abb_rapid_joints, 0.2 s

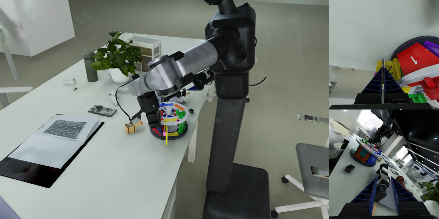R joints 16 -25 -6 -74 -127 83 103, 221 -186 116, 47 88 0, 66 -36 65, 41. L joints -59 69 -79 -101 89 68 30, 248 251 70, -25 -7 -97, 26 -97 0, 7. Camera -52 1177 834, 25 -80 -54, -96 -29 0
T_ROB_R: MoveAbsJ [16.0,-24.5,-6.4,-73.5,-126.6,82.7,102.7], vmax, fine, tool0;
T_ROB_R: g_MoveTo 41.3;
T_ROB_L: MoveAbsJ [-59.1,68.5,-78.5,-101.1,89.5,68.3,29.8], vmax, fine, tool0;
T_ROB_L: g_MoveTo 6.6;

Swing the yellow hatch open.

T_ROB_R: g_MoveTo 42.3;
T_ROB_L: MoveAbsJ [-60.5,66.6,-79.1,-99.6,88.8,70.4,33.8], vmax, fine, tool0;
T_ROB_L: g_MoveTo 0.0;
